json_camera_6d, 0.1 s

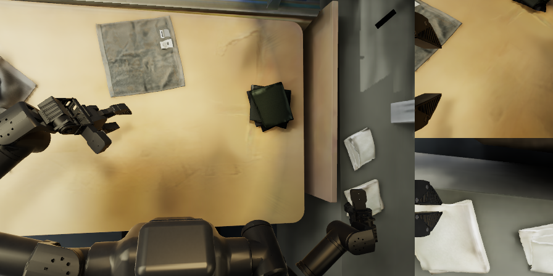R 645 303 1136, 28 -5 96, 95 -12 -29, 9. L -294 -69 877, 36 -13 93, -69 63 36, 69. Camera 1062, 14 -1 -99
{"right": {"position": [0.645, 0.303, 1.136], "rotation": [-0.133, -0.991, -0.015, 0.951, -0.123, -0.285], "gripper": 0.009}, "left": {"position": [-0.294, -0.069, 0.877], "rotation": [0.630, 0.765, -0.134, -0.690, 0.630, 0.356], "gripper": 0.069}}

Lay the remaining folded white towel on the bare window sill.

{"right": {"position": [0.644, 0.306, 1.137], "rotation": [-0.130, -0.991, -0.012, 0.951, -0.121, -0.285], "gripper": 0.000}, "left": {"position": [-0.294, -0.068, 0.878], "rotation": [0.630, 0.765, -0.135, -0.690, 0.630, 0.356], "gripper": 0.070}}
